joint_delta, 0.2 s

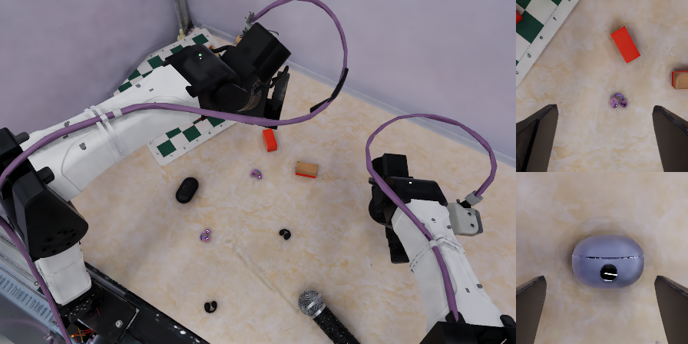R joints 24 129 103 -62 46 88, 443 -215 54, 29 -64 -71, -90 -44 2, 87. L joints -19 112 108 -53 -19 -28, 464 186 194, 58 14 -80, 24 -97 0, 74. Camera 142 -5 753, 35 19 -92, 49 -87 1

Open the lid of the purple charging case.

R483494456551493478499 L500500500500500500501
